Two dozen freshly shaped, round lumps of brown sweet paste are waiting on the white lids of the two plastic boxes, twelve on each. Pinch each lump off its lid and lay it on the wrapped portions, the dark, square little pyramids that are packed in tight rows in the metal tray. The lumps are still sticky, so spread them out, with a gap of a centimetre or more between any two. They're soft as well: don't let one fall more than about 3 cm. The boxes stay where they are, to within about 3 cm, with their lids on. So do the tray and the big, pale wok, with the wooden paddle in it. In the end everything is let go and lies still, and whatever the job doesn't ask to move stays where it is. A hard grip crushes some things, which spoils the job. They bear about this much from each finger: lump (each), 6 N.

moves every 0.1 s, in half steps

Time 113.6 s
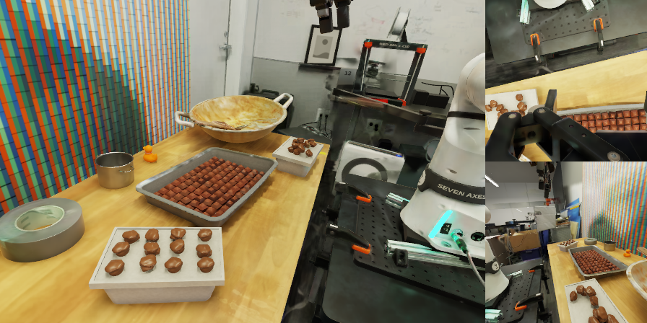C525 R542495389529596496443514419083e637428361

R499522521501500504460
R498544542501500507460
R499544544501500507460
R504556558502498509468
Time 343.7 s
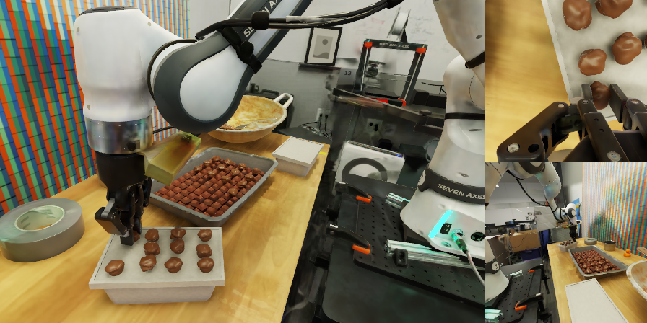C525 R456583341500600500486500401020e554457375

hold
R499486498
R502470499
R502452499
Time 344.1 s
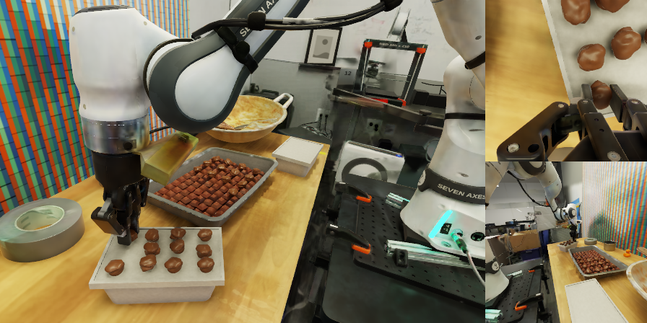C525 R455582341500600500486500401020e553458375

R506436501
R511442501
R517452502
R521466501
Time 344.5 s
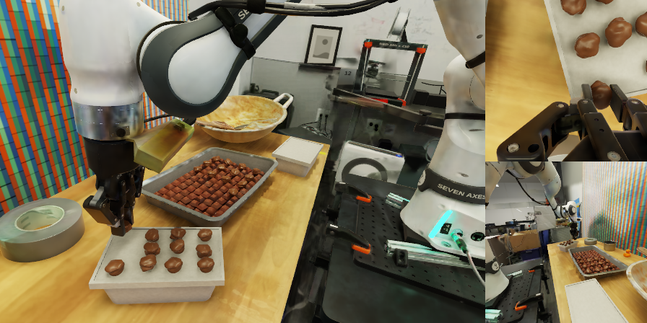C525 R453577341499600501486501401020e554457375

R521476501
R521480501
R521482501
R518486501
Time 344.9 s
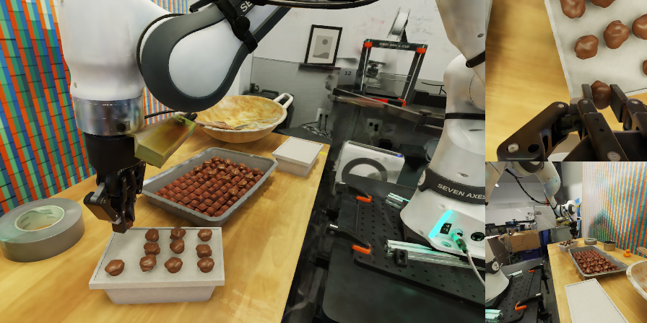C525 R454575341500600501486501401020e555455375

R517490502
R511496501
R506500501
hold
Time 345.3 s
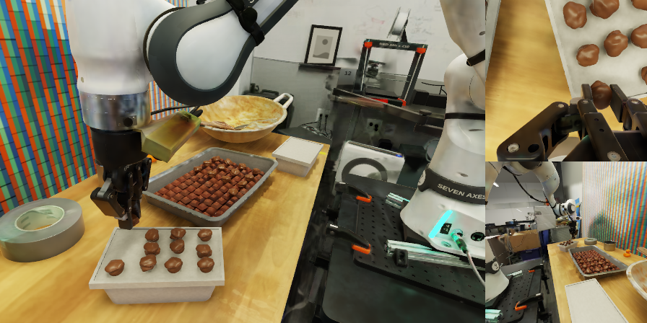C525 R457574341501600500485501401020e557454375

R496504498
R493504498
R493502498
R493502498
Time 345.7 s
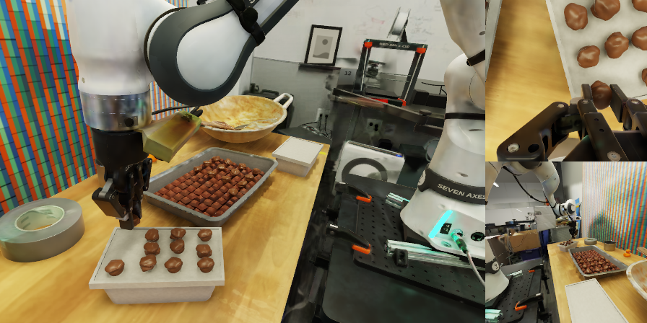C525 R457574341501600500486500401020e557453375

R493502498
R493502498
R493502498
R493502498
R493502498
R493502498
R493502498
R494504499
R494504499
R497504500
R497504500
R497504500
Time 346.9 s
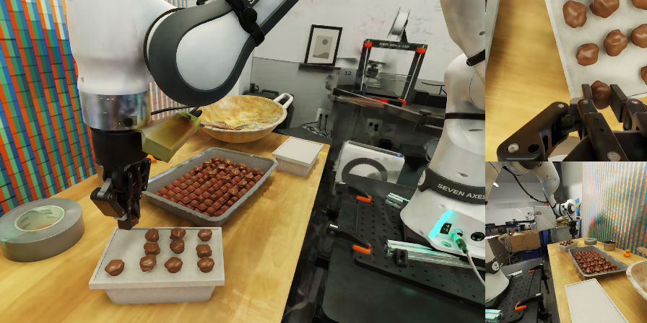C525 R456574341501600500486500401020e556454375

hold
hold
hold
hold
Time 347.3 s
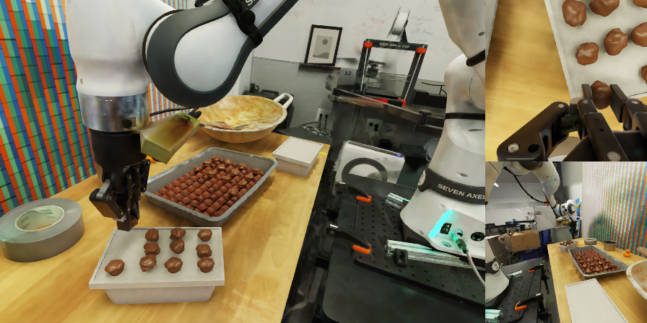C525 R456575341501600500486500401020e556454376

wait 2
R520500522
R538502546500496500500
R540500548
R558498561
R570490567
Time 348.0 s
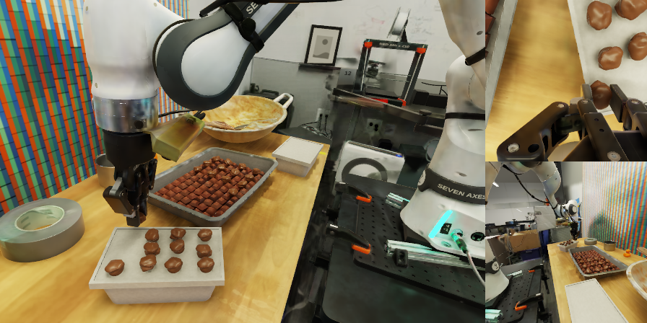C525 R458577348501600499487499401020e557453378

R581486571501496502500
R590484577
R594482579503496500500
R596482578
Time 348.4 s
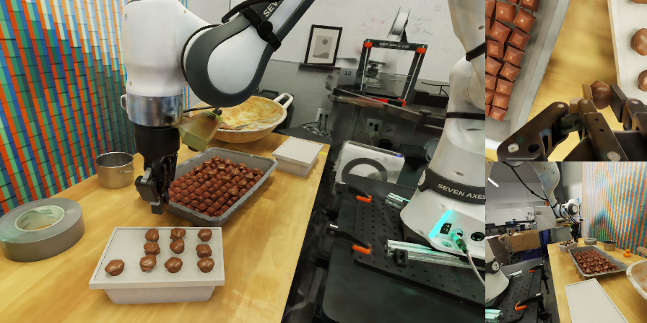C525 R466578359501600499489499401020e563447382

R594482576503496500500
R594484576501494502500
R593484574501494502500
R593486574
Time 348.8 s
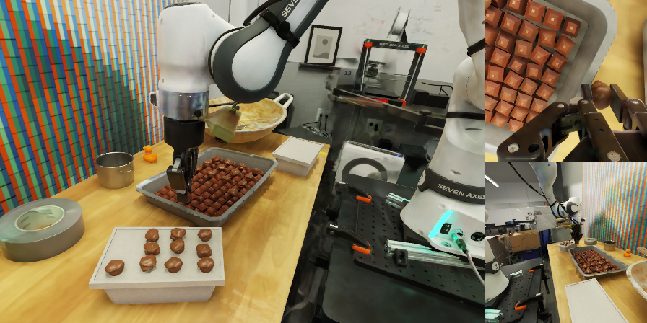C525 R476578370501600499491499400020e569442385

R593486574503496500500
R591484571
R588496571503494500500
R584506569501494502500
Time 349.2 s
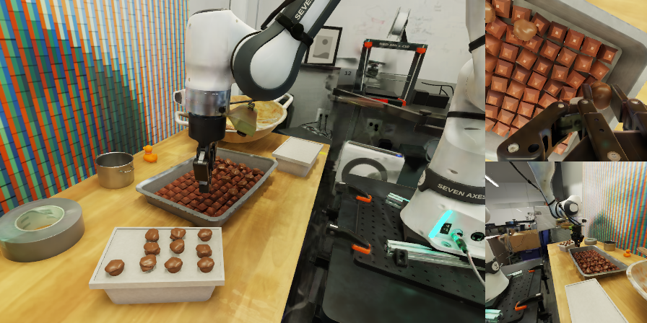C525 R485579382501600499493499400020e575439387

R580514564502494503500
R563508545
R542516528
R525520516
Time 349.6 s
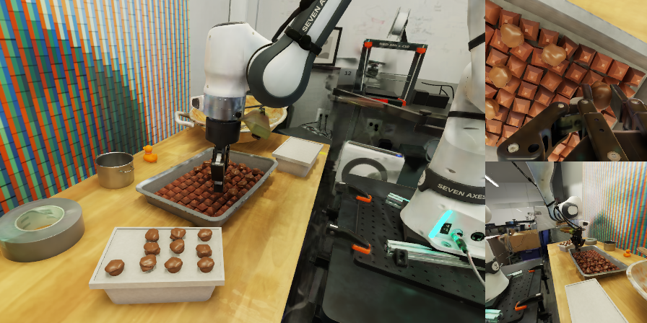C525 R492583388500600498494498400020e576438390

R515526509504498505500
R509530508504498505500
R508526507
R508526504
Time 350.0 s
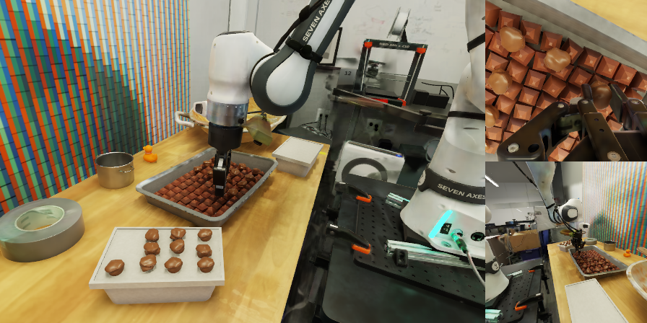C525 R492587389499600498494498400020e575439391

R507522502
R507520502
R507520502
R512514499506500498500
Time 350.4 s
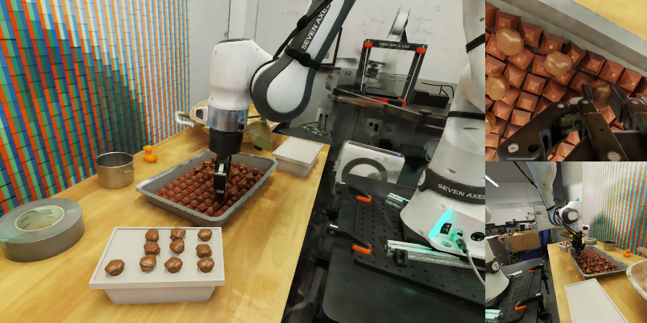C525 R493590390499600498495498400020e573440391

R516508495505500496500
R515502496505502496500
R513500497
R513498500506502498500
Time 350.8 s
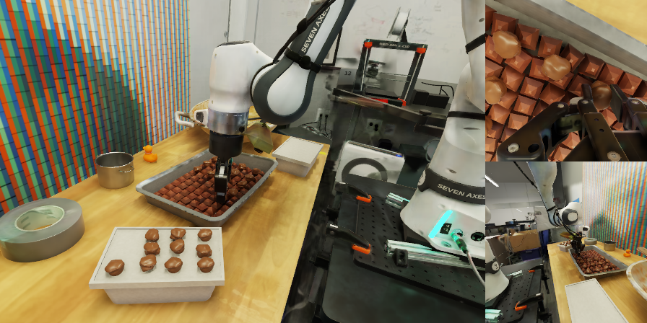C525 R493591389499600498495497400020e573441391

R513498500506502498500
R513498500506502498500
R511498501506502498500
R511498501
R511496501
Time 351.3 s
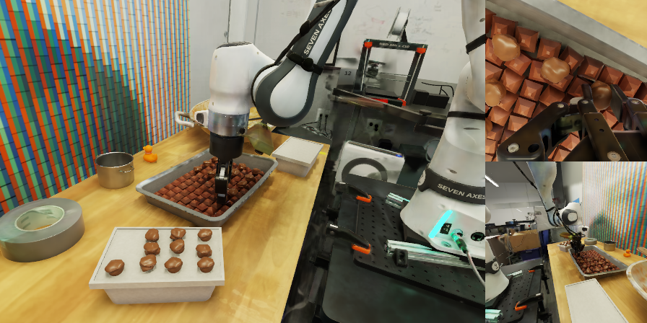C525 R494591389500600499495499400020e572441391

R507494502
R505494504
R504492502
R504492502
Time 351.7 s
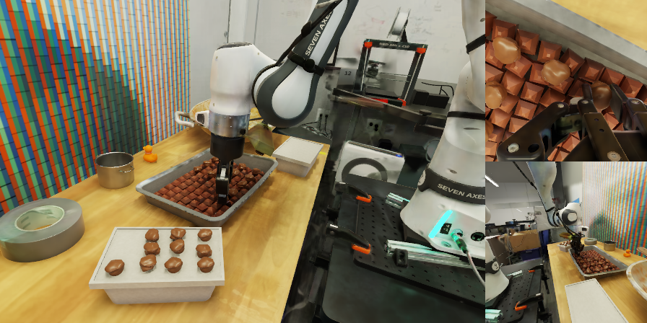C525 R494591389500600500494500400020e573441391

R504492502
R503494500
hold
hold
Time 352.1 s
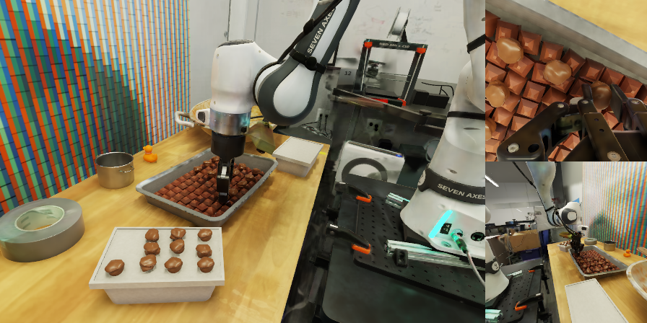C525 R495590389500600500494500400020e573440390

hold
hold
hold
R499502498499500498516
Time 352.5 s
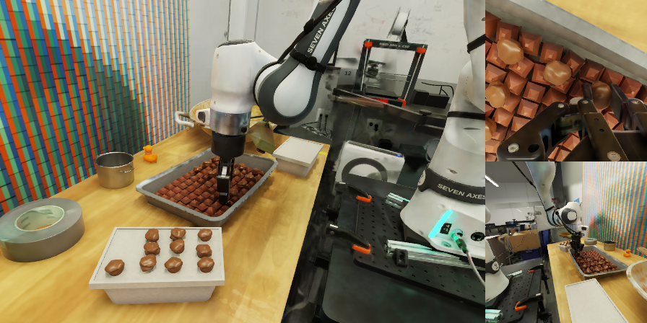C525 R495590389500600500494500400021e573440390

R499502498499500498516
R497502500498500501514
R496502498498500501506
R496502498
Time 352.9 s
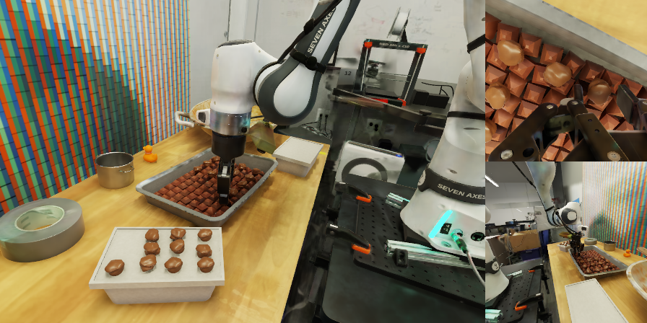C525 R495590389501600500494500400037e574440390

R496502498
R496502498
R496502498
R496502498
R496502498
R496502498
R496468498
R496436498
R483408475
R474390454502496499500
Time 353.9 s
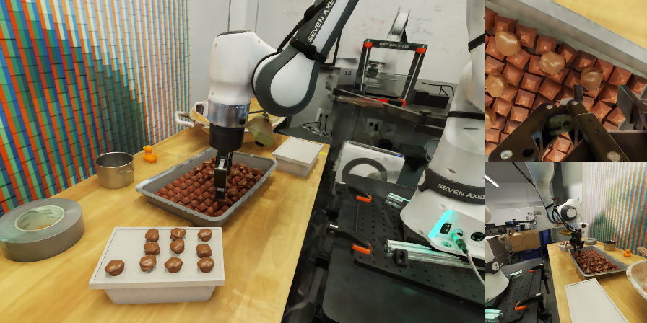C525 R492584387499600499493499400037e576438389

R467410432503494498505
R463438420502494496505
R462468415
R475490441
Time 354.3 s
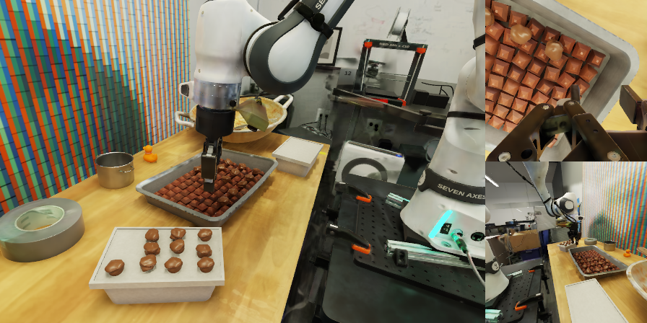C525 R486574375498600500497500400042e579435384

R470500442
R462504438
R454506427
R460508442
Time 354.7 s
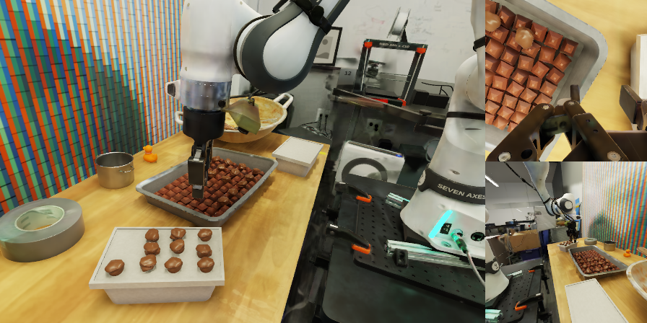C525 R482572365498600499497499400042e577437382

R458508439502500496500
R456508440
R450508432505498496500
R460508448504500495500
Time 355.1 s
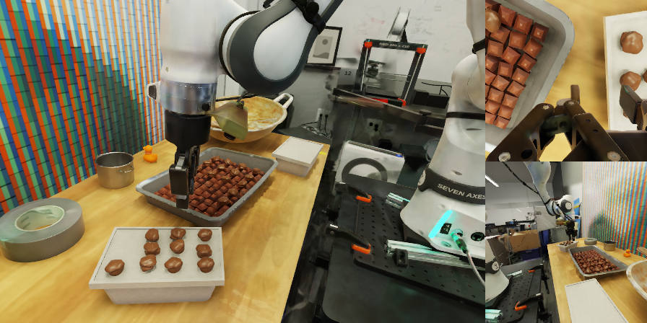C525 R476572355498600498497498400042e572439380

R456508443504500495500
R453510443505500496500
R446508433505500496500
R458510449505500496500
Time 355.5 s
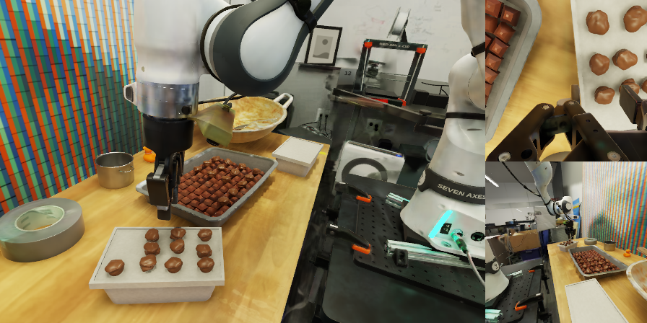C525 R471571345498600497498497400042e568443378

R454512444506500495500
R453516443506500495500
R448516439506500495500
R456518450505502496500
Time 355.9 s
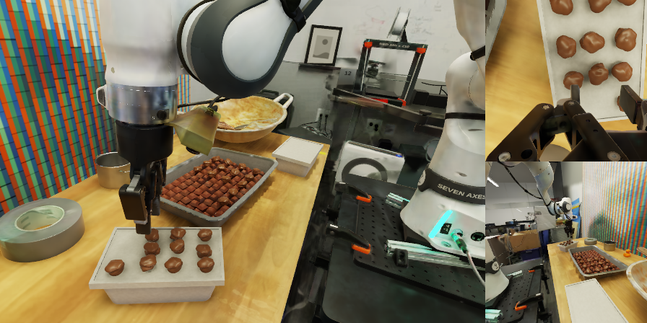C525 R465570335499600497499497400042e563447375

R460524458506502498500
R463528468506502498500
R466528476508502497500
R470528480508502497500
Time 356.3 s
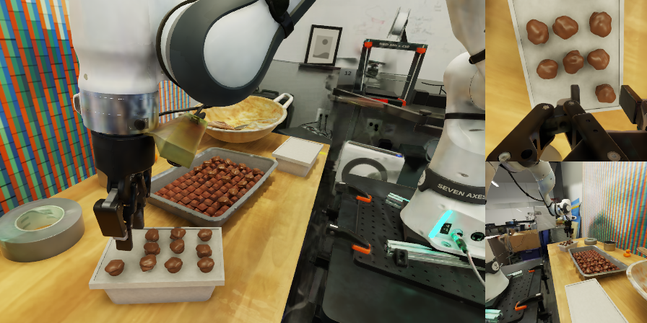C525 R461572328499600496499496400042e559451373

R473526485508502497500
R477524490509502498500
R481522495509500498500
R482522496509500498500
